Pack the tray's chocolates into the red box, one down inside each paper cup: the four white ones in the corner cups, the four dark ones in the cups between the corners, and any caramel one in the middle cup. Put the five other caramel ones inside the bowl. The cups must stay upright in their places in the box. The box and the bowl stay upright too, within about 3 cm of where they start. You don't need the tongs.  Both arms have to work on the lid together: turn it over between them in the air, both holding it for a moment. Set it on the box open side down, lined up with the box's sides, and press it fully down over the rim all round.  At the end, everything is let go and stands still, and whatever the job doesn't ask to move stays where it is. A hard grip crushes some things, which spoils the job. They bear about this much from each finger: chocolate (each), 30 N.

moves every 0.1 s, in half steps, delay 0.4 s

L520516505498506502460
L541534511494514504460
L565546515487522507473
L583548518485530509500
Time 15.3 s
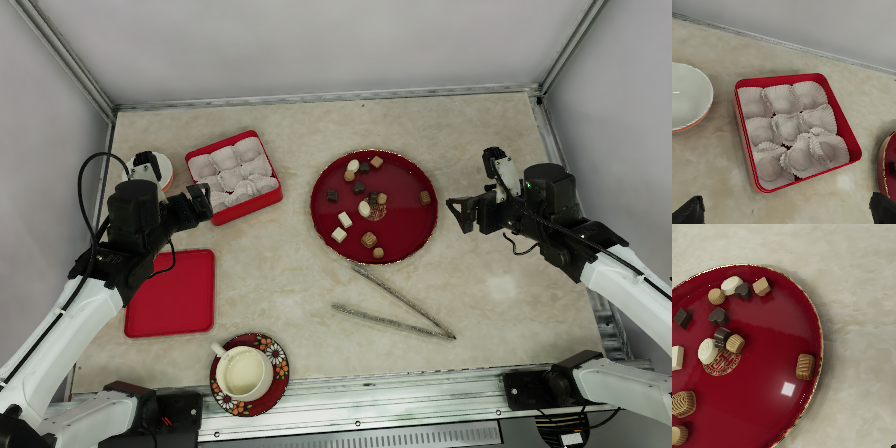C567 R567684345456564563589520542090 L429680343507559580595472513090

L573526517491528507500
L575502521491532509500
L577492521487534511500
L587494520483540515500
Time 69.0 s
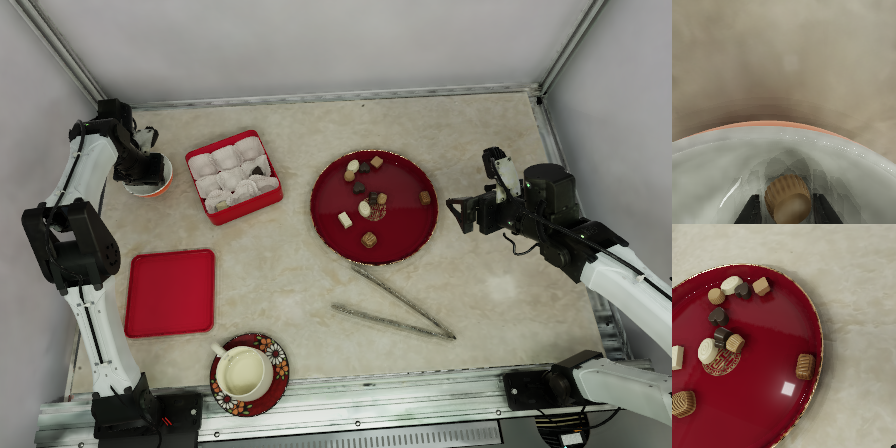C567 R567685345456564563589520542090 L393724373502599516600498498035

L494492502
L496490502
L498490500
L500492500
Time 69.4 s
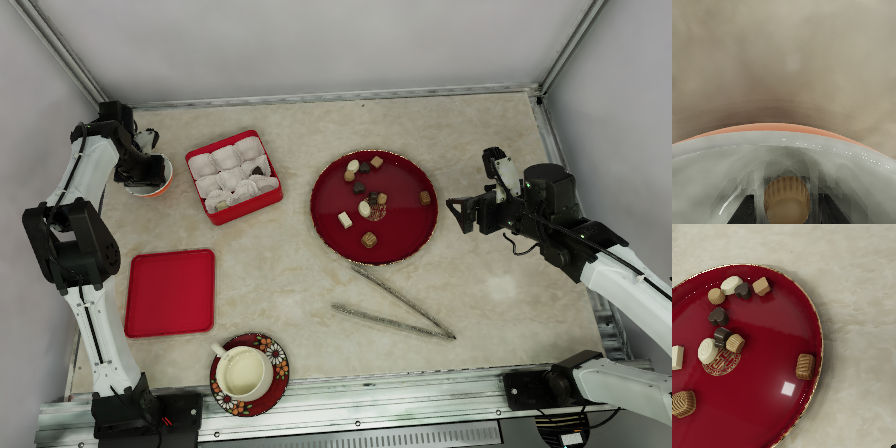C567 R567685345456564563589520542090 L392726373501599516600499498033

L500492500
L502492502
L502492502
L500494502
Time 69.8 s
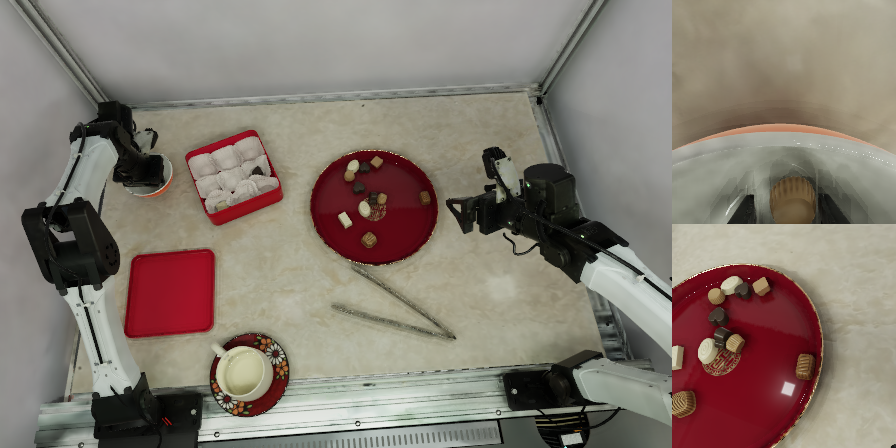C567 R567685345456564563589520542090 L392726373501599516600500498033

L502496500
hold
hold
hold
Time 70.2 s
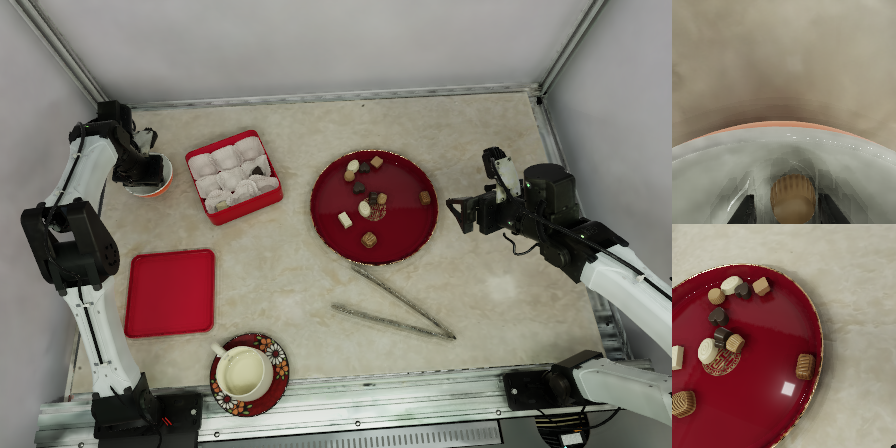C567 R567685345456564563589520542090 L392725373501599516600500498033

hold
hold
L502486500
L502472498
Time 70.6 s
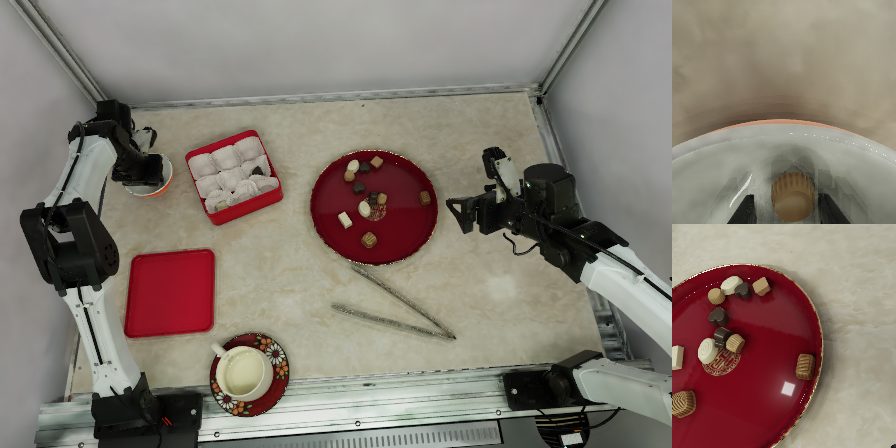C567 R567685345456564563589520542090 L392724373500599517600500498033

L502444498
L500416502
L500388504506500500500
L502378498508500501500
L528386494508506501518
L554396496508512501518
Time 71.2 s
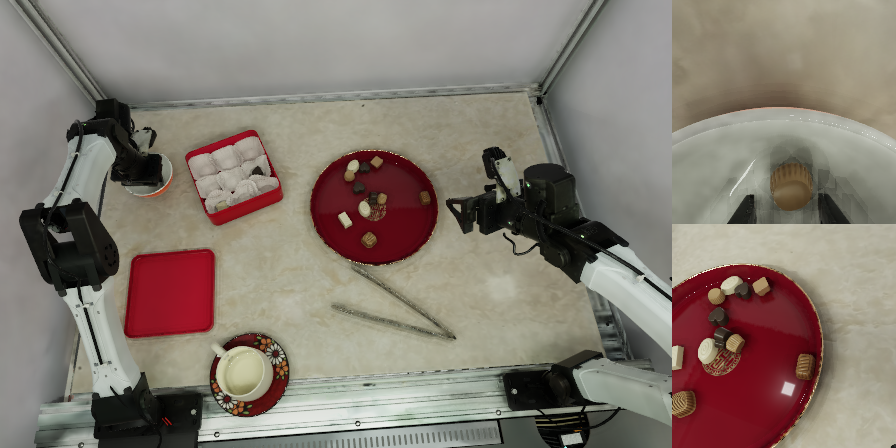C567 R567685345456564563589520542090 L392720373501599516600500498033

L582430500504516500512
L602462503500520500500
L608486503496520500500
L604498501496516500500
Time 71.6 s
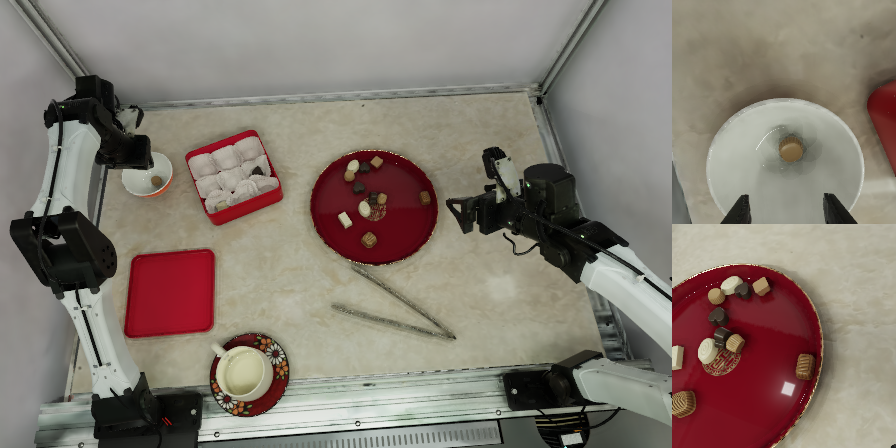C567 R567685345456564563589520542090 L392703374499597523600501498049

L594502504498512500500
L586512504498508500500
L588512502498508498500
L592512502500508498500
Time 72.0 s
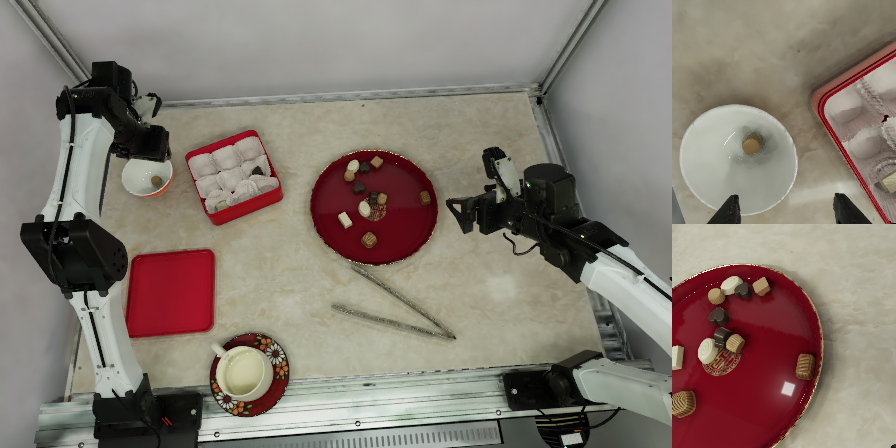C567 R567685345456564563589520542090 L407696375502597525599501486050

L590512502500508498500
L594512500504508498500
L596512499506508498500
L592512498508508499500
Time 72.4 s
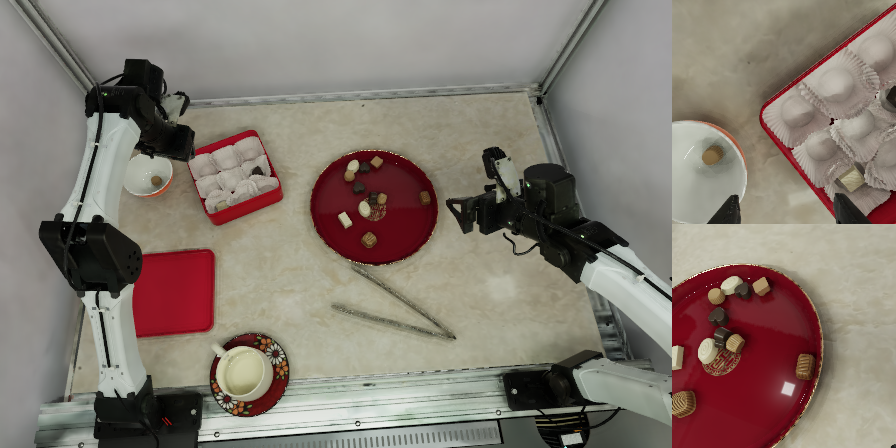C567 R567685345456564563589520542090 L420696375504597525598501480050

L594502498510508497500
L594494500512508497500
L590494500512506497500
L593496494510506497500
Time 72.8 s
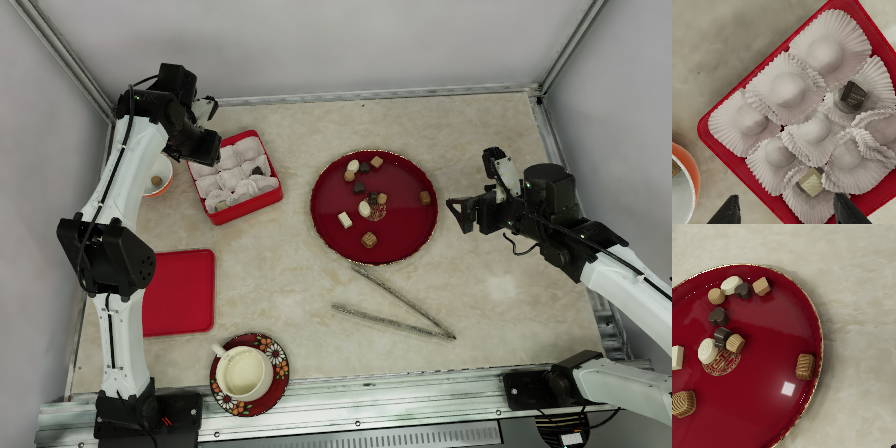C567 R567685345456564563589520542090 L434698373506597524596500473050

L593500488508508497500
L589500488506506498500
L591500484506508498500
L591502482504508498500
